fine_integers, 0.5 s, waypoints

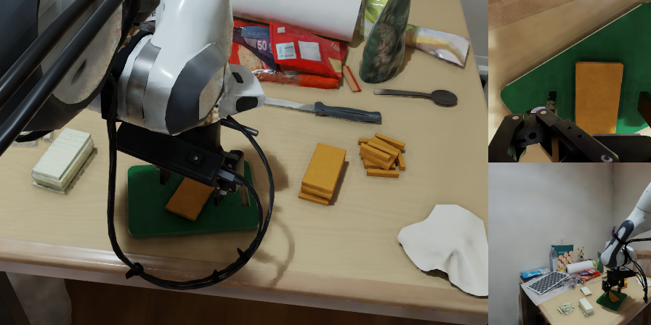R 579 -135 34, -2 0 -100, 33 95 -1, 82. Camera 22 -199 743, 66 -1 -75, 7 -99 8
57887,-13481,3429,-5167,-30796,80,8223

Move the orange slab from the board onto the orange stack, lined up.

59134,-13711,2161,-5294,-30995,-30,8242
